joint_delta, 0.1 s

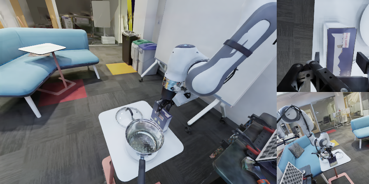R joints 23 39 5 -122 -7 161 32, 487 264 117, 0 0 -100, -1 100 0, 67. Camera 222 643 537, 66 -49 -57, -53 -84 11

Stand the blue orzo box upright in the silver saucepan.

R502508498504499504501499
